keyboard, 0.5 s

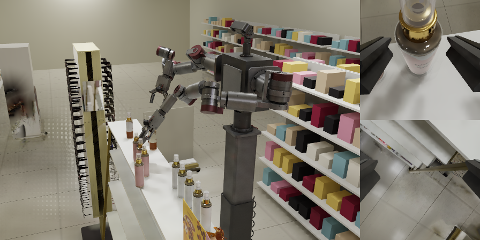R -155 714 2224, -30 95 -12, -83 -20 52, 82. L -216 746 1685, -60 79 -13, -20 1 98, 55. Camera 848, 0 34 94, 100 0 0

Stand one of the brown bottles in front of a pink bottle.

L> d15 r22 w3
